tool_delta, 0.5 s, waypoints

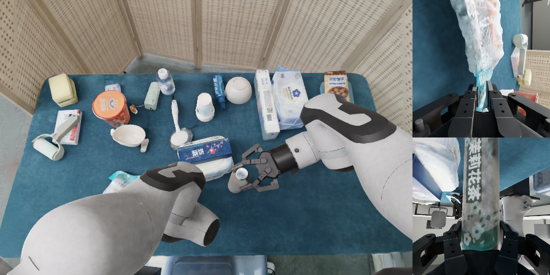R 101 688 148, -87 38 -32, 36 3 -93, 49. L -216 802 148, -71 54 45, -45 -84 30, 11. Camera 865, 0 93 37, 100 0 0

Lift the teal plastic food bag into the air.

R488503505501496505460 L501597432480500500489
